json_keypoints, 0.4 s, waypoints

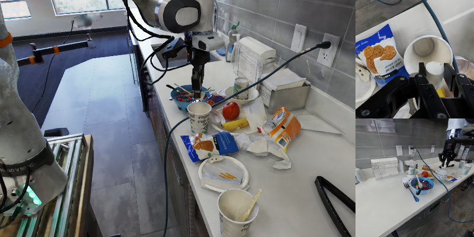R 518 171 175, -1 0 -100, 43 90 0, 31. Camera 300 -542 560, 16 82 -55, 97 -22 -5
{"arm": {"points": [518.2, 171.6, 294.8, 506.8, 148.5, 174.9, 528.3, 194.2, 174.7]}}

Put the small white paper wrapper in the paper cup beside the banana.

{"arm": {"points": [520.8, 171.7, 251.7, 516.0, 162.4, 131.7, 524.5, 180.5, 131.7]}}
